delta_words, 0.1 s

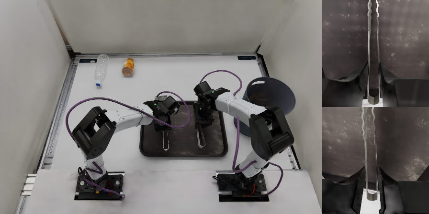R 160 886 430, -17 98 15, 99 16 6, 21. L 0 898 423, 11 92 37, 99 -14 6, 21. Camera 945, -2 86 52, 100 2 0

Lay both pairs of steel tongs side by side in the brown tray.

R left 7 down 15 away 2 tipaway 3 cw 6 close 21 L right 17 away 9 tipaway 3 tipright 2 close 21
